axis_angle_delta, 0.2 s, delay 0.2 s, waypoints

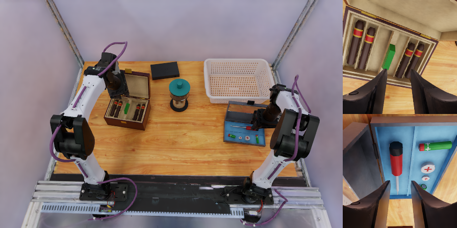R 314 -370 60, -2 1 -100, -99 12 2, 30. L 404 245 171, 46 -9 -89, 22 -95 21, 34. Camera -167 0 976, 50 3 -86, 2 -100 -2

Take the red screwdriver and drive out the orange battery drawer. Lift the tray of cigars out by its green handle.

right position: 0.2 0.0 0.3; rotation: -0.20 0.20 -0.96 0.2; gripper: 2.9
left position: -0.9 0.4 -3.0; rotation: 0.53 -0.19 -0.83 17.2; gripper: 3.4
